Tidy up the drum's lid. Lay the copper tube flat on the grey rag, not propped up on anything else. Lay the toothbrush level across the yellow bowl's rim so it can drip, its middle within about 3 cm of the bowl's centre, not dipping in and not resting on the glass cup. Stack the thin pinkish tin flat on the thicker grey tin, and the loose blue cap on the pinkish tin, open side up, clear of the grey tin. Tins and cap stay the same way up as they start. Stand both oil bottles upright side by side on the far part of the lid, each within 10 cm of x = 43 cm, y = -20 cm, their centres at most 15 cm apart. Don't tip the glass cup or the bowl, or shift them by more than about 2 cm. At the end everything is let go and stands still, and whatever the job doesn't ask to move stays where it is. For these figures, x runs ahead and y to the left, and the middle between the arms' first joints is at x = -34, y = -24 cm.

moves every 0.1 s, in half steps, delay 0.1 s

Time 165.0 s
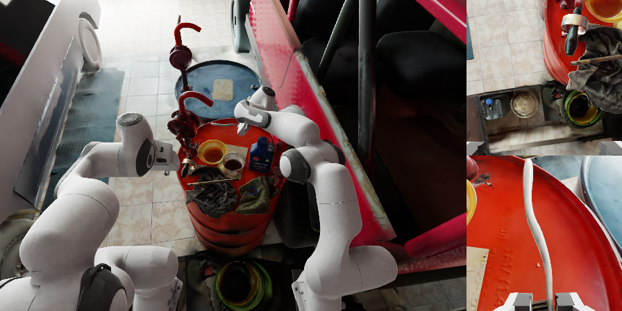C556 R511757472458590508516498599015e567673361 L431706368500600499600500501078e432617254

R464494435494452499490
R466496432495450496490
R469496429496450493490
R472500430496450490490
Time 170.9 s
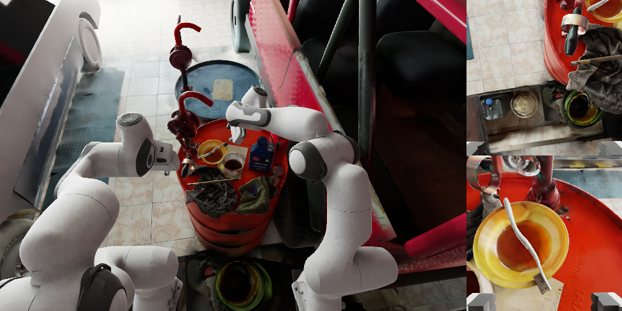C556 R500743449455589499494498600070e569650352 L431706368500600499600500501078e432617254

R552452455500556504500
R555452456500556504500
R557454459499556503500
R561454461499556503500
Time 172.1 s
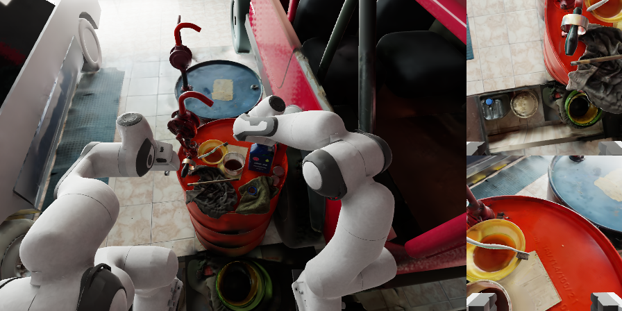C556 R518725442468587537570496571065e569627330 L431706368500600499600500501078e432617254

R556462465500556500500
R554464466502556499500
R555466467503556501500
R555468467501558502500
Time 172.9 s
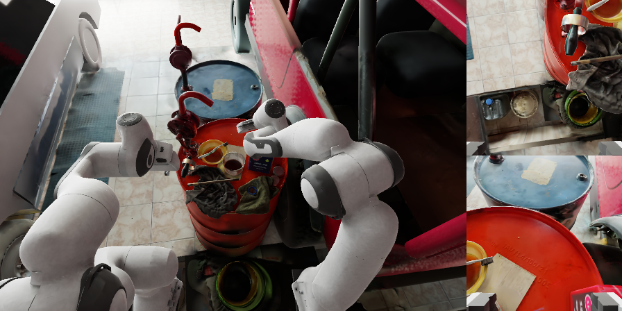C556 R532715437494586551597494523065e566620317 L431706368500600499600500501078e432617254

R558486468500556507500
R559490470499558506500
R561492469499558506500
R559492470499558506500
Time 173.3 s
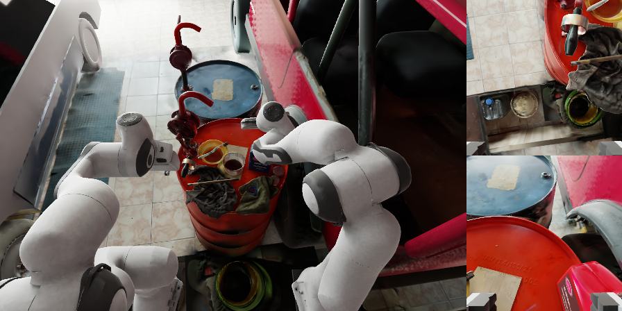C556 R539713435506585553600496495065e566618313 L431706368500600499600500501078e432617254

R561494469499558506500
R561496469498558504500
R559498470498556504500
R554498470499554506500
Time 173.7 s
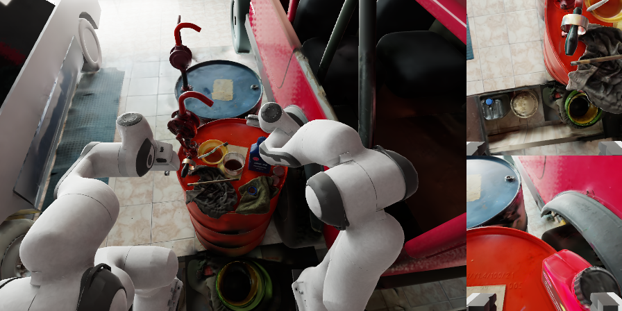C556 R546713432519584550595498468065e567617310 L431706368500600499600500501078e432617254

R549500473500548504500
R546500476499542503500
R540502477498534501500
R534502479497528502500
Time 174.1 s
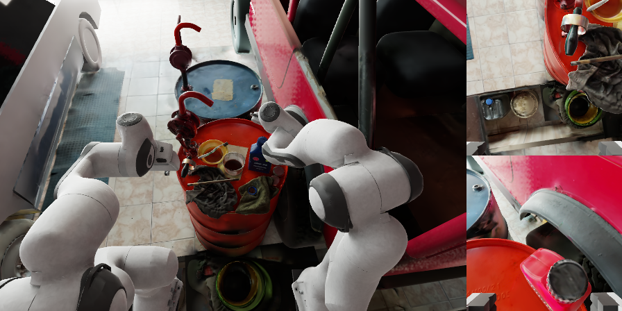C556 R552713431528584547586500449065e568616309 L431706368500600499600500501078e432617254

R524500482497520502500
R516500485498512501500
R513500487497508499500
R513500487497506499500
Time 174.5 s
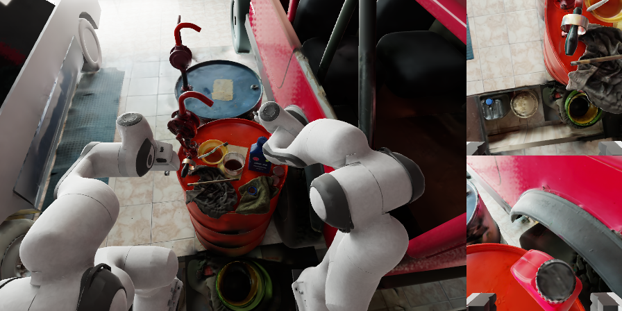C556 R553713430530584546583501444065e569616308 L431706368500600499600500501078e432617254

R513500487496506500500
R510500489
R506500491
R502500492
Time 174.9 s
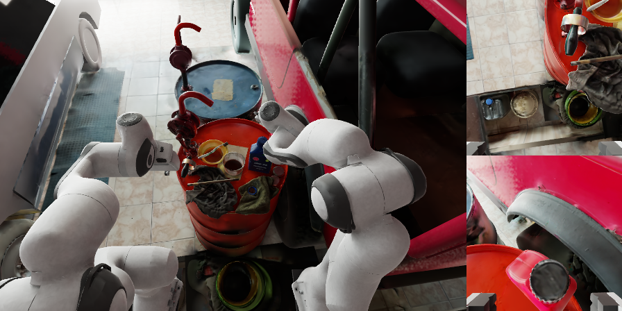C556 R555712429531584544582500442065e569616308 L431706368500600499600500501078e432617254

R500502496
hold
hold
hold
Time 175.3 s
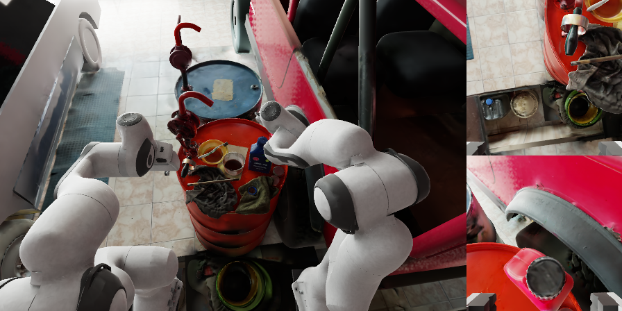C556 R555713428531585543581500442065e570616308 L431706368500600499600500501078e432617254

hold
R504512507
R508524512
R516542521
R519556530
R519560538
R519560540
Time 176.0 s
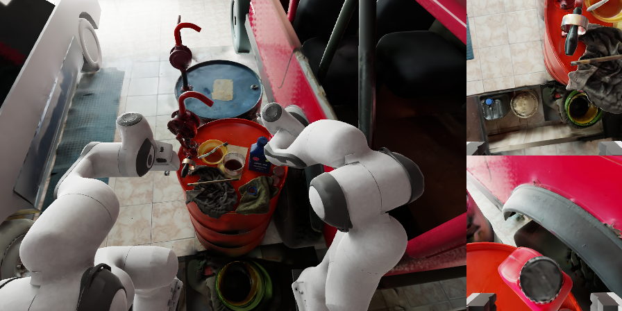C556 R557717429531585542580500440065e567617310 L431706368500600499600500501078e432617254

R512552537502494496500
R508542535502494496500
R503530531503494498500
R501520528
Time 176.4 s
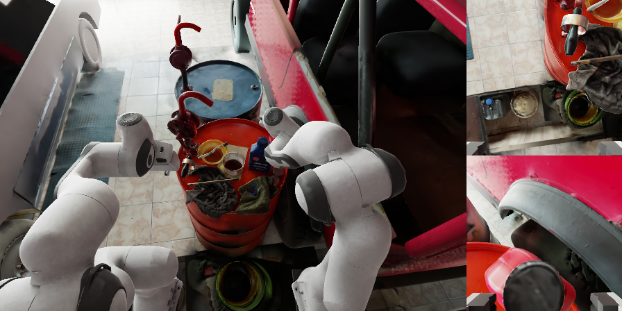C556 R560724431532585542580499440065e562620313 L431706368500600499600500501078e432617254

R499514524
R500510522
R498508520
R498506520
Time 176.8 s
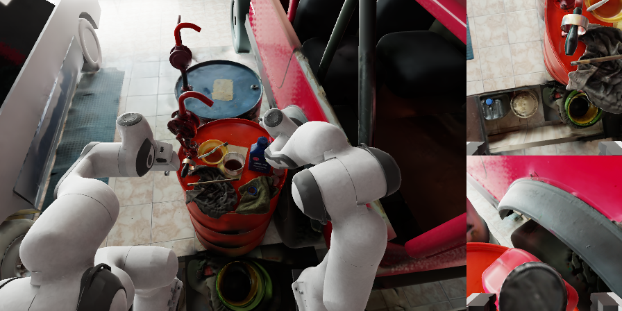C556 R560725432532585542580500440065e561621315 L431706368500600499600500501078e432617254

R497506518
R498506520
R499506517
R499506513
R498504508
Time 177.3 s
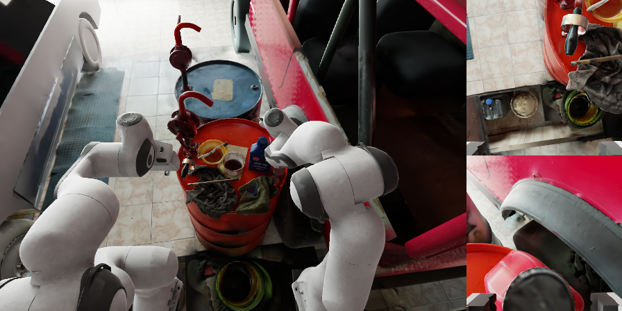C556 R560725433531585544582500442065e560621316 L431706368500600499600500501078e432617254

R498502504
hold
hold
R501496497
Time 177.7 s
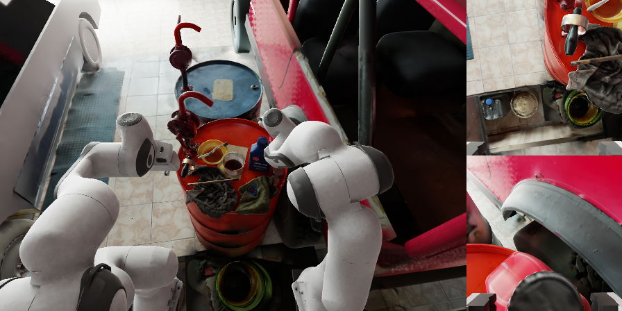C556 R559725434531584544582500442065e559622316 L431706368500600499600500501078e432617254

R501496497
R501498497
R501498497
R501498497
R501498497
R501498497
R501498497
R501498497
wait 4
R502500496
R502502496
R502502496497500499460
R501502497497500499460
R501500497498500501460
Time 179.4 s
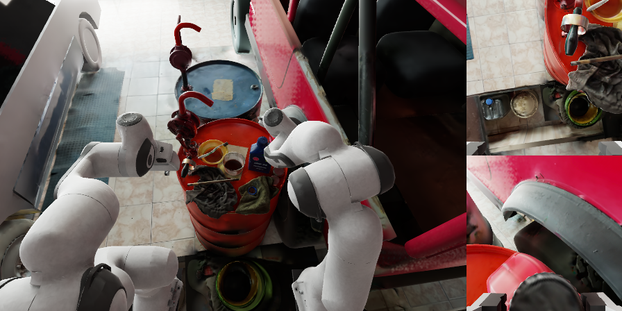C556 R560725434531584544582500442044e559622316 L431706368500600499600500501078e432617254

R499500498500500500460
R499500498500500500460
R499500498500500500460
R499486498
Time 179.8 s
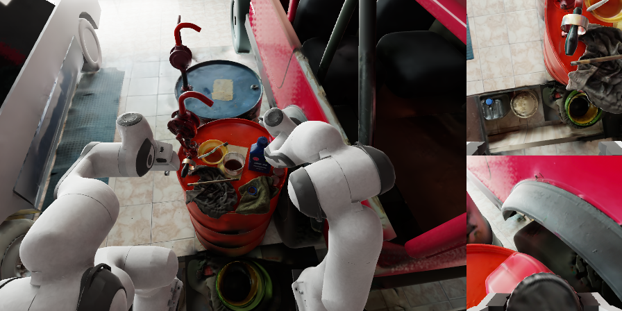C556 R560725434531584544582500442044e560622316 L431706368500600499600500501078e432617254

R499472498
R498462501
R496452505500498500490
R489448524503488498490
R482450540506480498490
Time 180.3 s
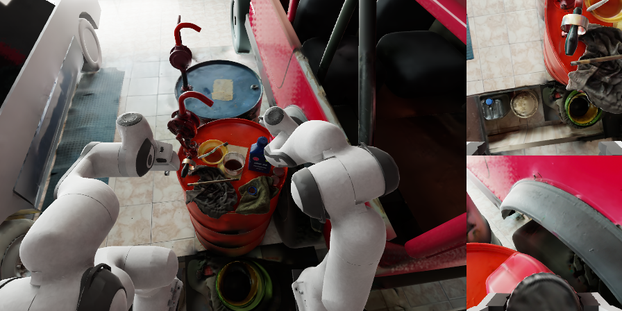C556 R560723433530585543582499443044e561621315 L431706368500600499600500501078e432617254

R475454565508470497490
R468460587512462497490
R459466604513452499490
R455474616515448498490
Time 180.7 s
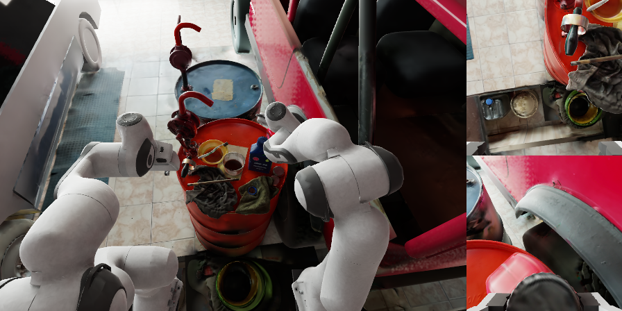C556 R556719439522585548591499459044e563621317 L431706368500600499600500501078e432617254

R445482618515446498490
R436488616515446498490
R424492608512444500490
R416492603510444501490
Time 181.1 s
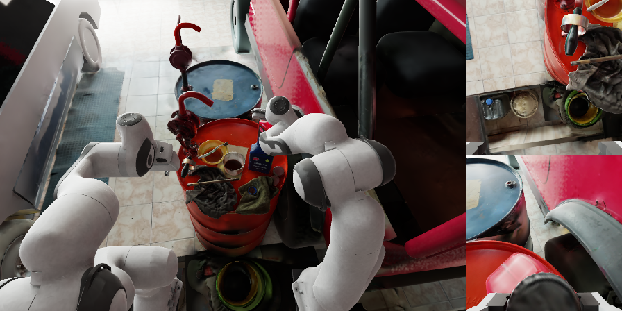C556 R548718451508584554599500486044e564625325 L431706368500600499600500501078e432617254

R410492597508444502490
R407490597508444502490
R406492595508446502490
R405494593506446501490
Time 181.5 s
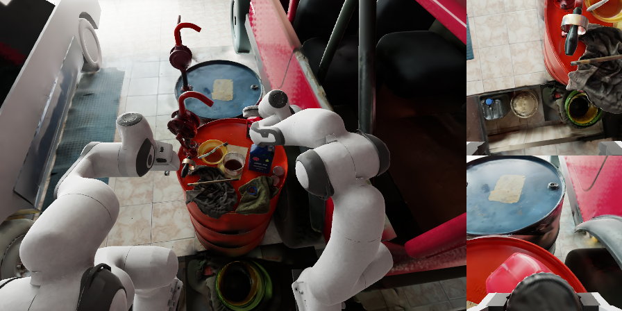C556 R535718460491583554599500515044e568630334 L431706368500600499600500501078e432617254

R404498592504446502490
R403500590501446502490
R403500590502448503490
R404500592502448503490
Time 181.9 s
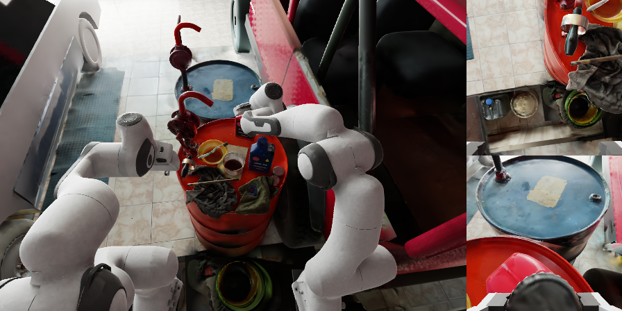C556 R521719467477584548590499543044e571638343 L431706368500600499600500501078e432617254

R405502589502450503490
R406502588500452504490
R416504584500456504490
R423506580502460506490
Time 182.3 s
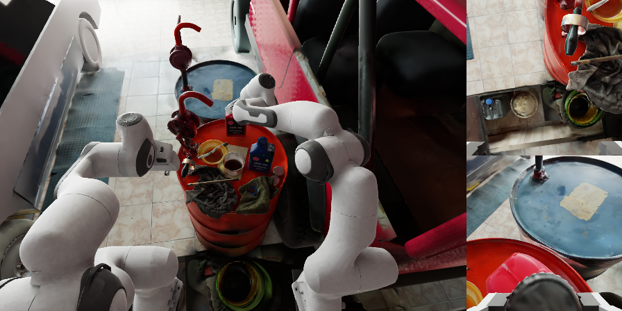C556 R508720474467586539575499566044e571648351 L431706368500600499600500501078e432617254

R436508574502468506490
R444510569502472506490
R458514560503480505490
R464518551503486505490
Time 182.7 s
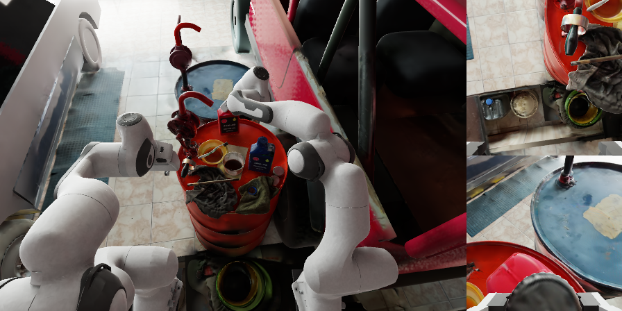C556 R500722480460586531562500578044e568660357 L431706368500600499600500501078e432617254

R476516541503494505490
R485514533503498505490
R491508527503502505490
R493502523
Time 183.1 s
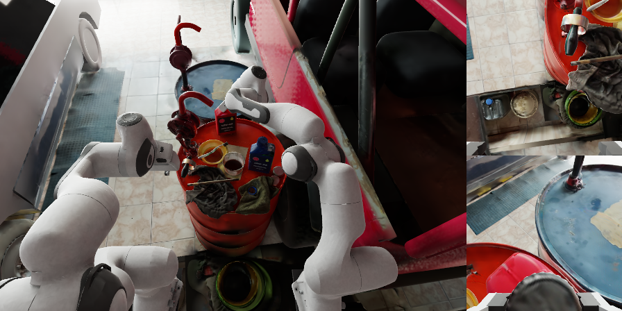C556 R498725483458586530559501581044e566667359 L431706368500600499600500501078e432617254

R493498519
R494498516
R492498514
R492498514
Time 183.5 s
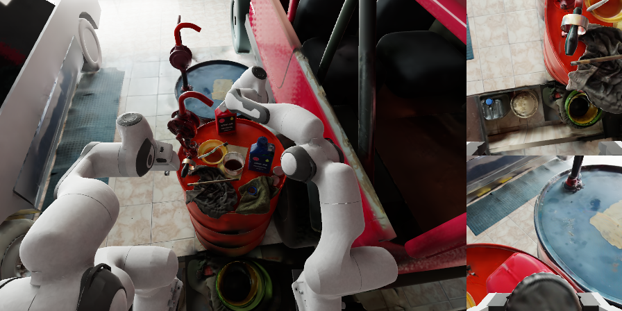C556 R498725483458585530559501580044e566669360 L431706368500600499600500501078e432617254

R492498514
R494496513
R496496512
R499496510
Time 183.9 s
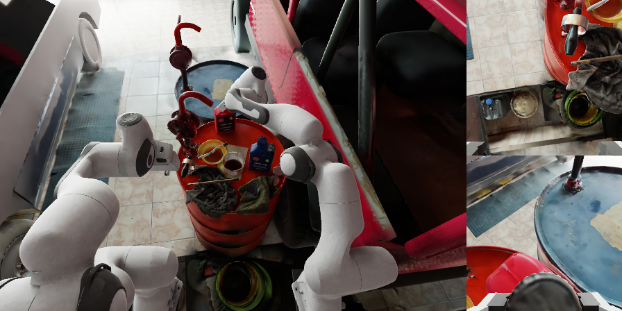C556 R497725484457585531560501580044e565670360 L431706368500600499600500501078e432617254

R502496506
R502496503
R501496502
R500496500
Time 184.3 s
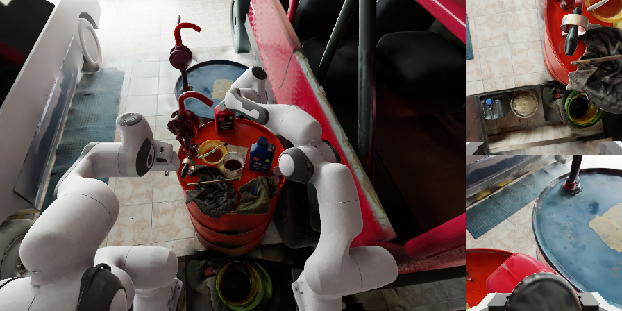C556 R497725485456584532560501580044e565672361 L431706368500600499600500501078e432617254

hold
hold
hold
hold
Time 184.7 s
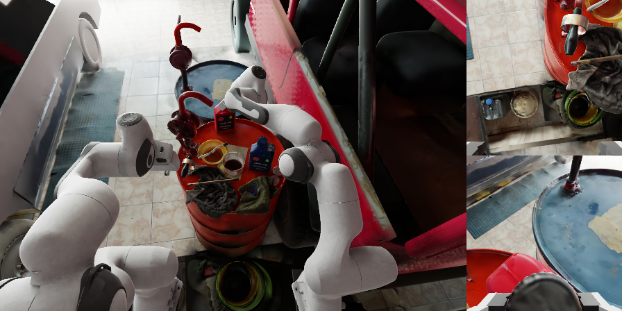C556 R497725485457584532560501580044e565672360 L431706368500600499600500501078e432617254

hold
R501500497500500500524
R501500497500500500524
R501500497500500500524
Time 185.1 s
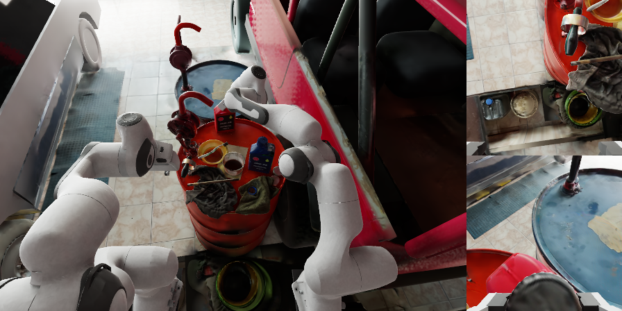C556 R496724486457584532560501580060e565672360 L431706368500600499600500501078e432617254

R502506496499500498507
R506514494
R506516494
R506516494
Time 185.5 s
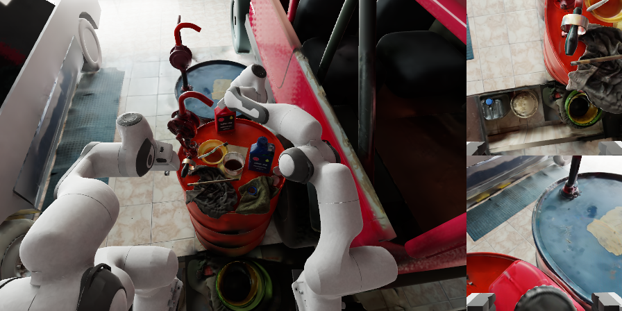C556 R496723486456584532560501580066e564671360 L431706368500600499600500501078e432617254

R507514496
R506510498
R513490494
R519470488
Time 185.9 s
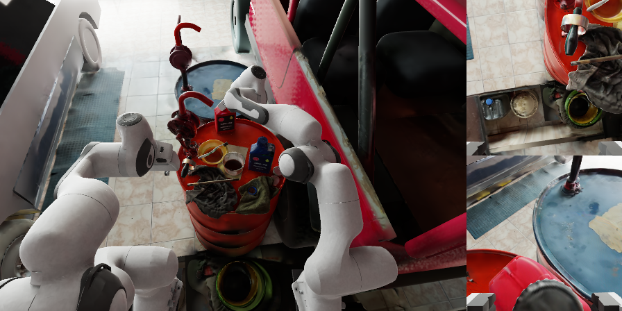C556 R497725485457585531560501580066e565670360 L431706368500600499600500501078e432617254

R528450480
R532432472
R537432458
R539438442497500499500
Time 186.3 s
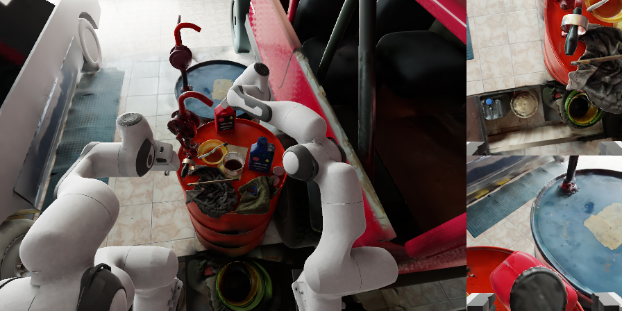C556 R501718484459585532561500580066e568663358 L431706368500600499600500501078e432617254

R549454412495502496500
R556468386491504494500
R566478361489506490500
R574484344488508489500
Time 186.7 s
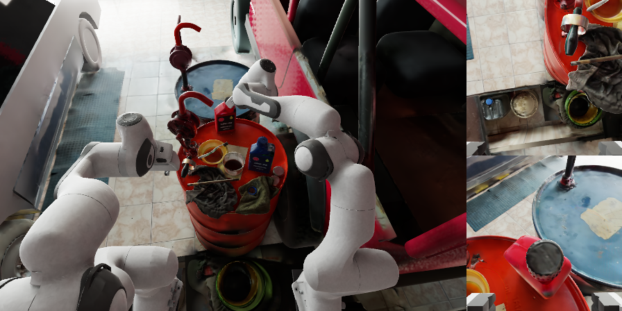C556 R509713474463588529561499579066e574648351 L431706368500600499600500501078e432617254

R580488335487510487500
R583488332487510487500
R583490332487512487500
R581490333489512486500
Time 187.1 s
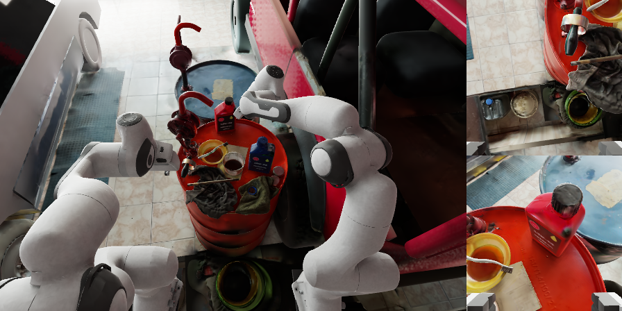C556 R520713453472593523564500577066e579632337 L431706368500600499600500501078e432617254

R576490340490512488500
R572490348491510489500
R563490368492510491500
R555488385493508493500
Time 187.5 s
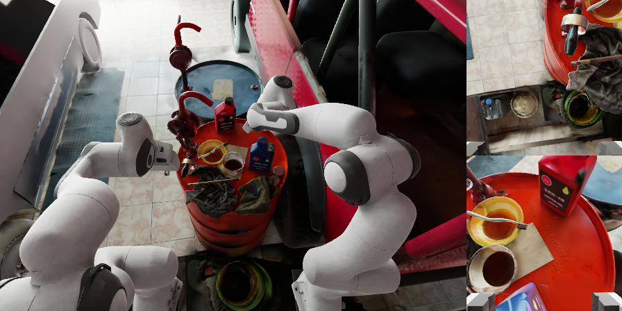C556 R531713433480596518567500574066e580620322 L431706368500600499600500501078e432617254

R541488408494506494500
R531488426495506496500
R517488452
R505490471
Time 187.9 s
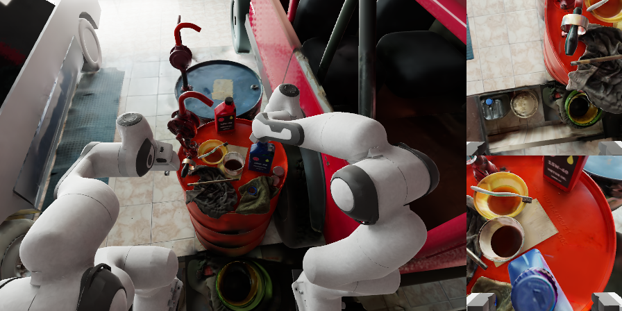C556 R537712421486598516569498572066e579616312 L431706368500600499600500501078e432617254

R498490485
R496490493
R493490497500502507500
R492490498500502507500
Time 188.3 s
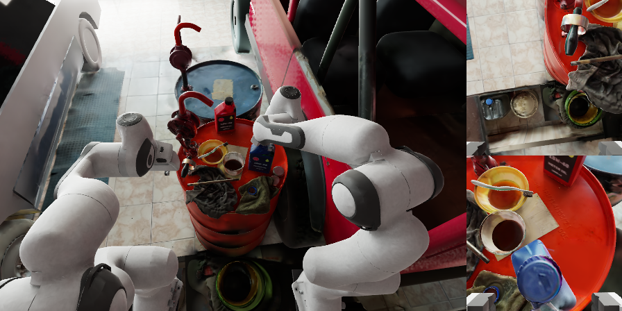C556 R538712420486598516570499571066e579615309 L431706368500600499600500501078e432617254

R494492499
R496494498
R497496499
hold
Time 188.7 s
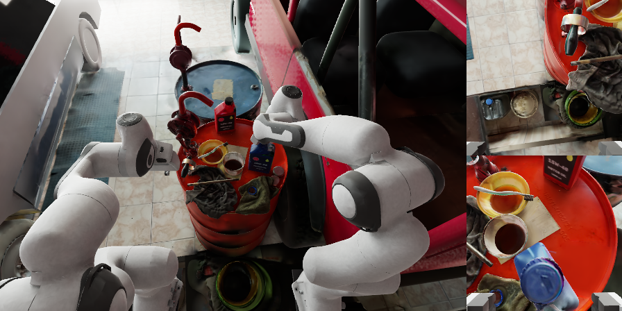C556 R537711420484597516571500571066e579615309 L431706368500600499600500501078e432617254

hold
hold
hold
hold
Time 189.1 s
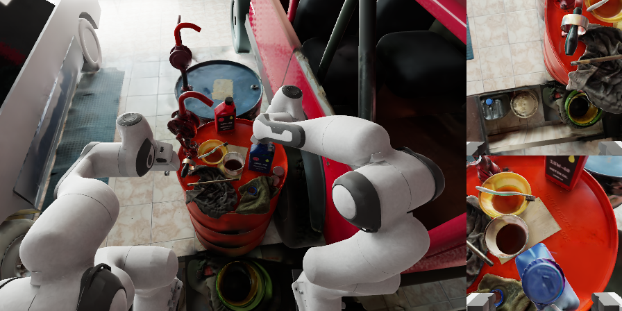C556 R537711420483597516570500571066e579615308 L431706368500600499600500501078e432617254

hold
R498514501
R497528502
R494548506500498500500
R490562514
R487568520
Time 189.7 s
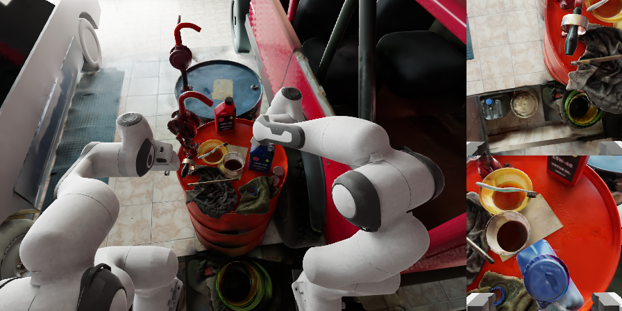C556 R537715418483598514570501572066e579615310 L431706368500600499600500501078e432617254

R487568525
R487558525
R486546523
R488534519
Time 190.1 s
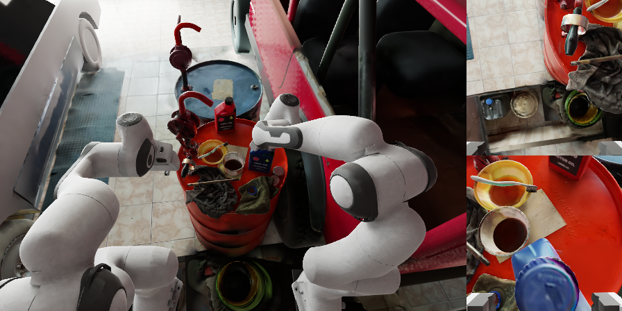C556 R537723419482597514569503572066e580617315 L431706368500600499600500501078e432617254

R489524516505500497500
R491516513505500497500
R491512513505502497500
R494510513505502497500
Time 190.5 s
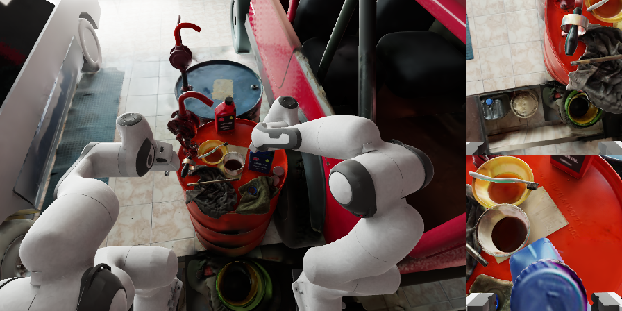C556 R536725419482598513569503573066e580618317 L431706368500600499600500501078e432617254

R494510513505502497500
R494510513505502497500
R494510513505502497500
R494510513505502497500
R494510513
R496508509
